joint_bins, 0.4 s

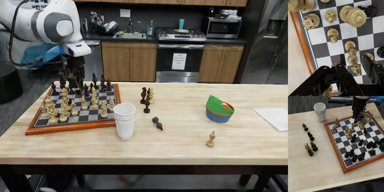R joints -6 1 0 -125 -1 129 71, 539 -63 121, 1 -1 -100, 98 21 1, 35. Camera -66 -458 481, 85 16 -49, 20 -98 3

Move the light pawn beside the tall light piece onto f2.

128 128 128 128 128 128 128 104
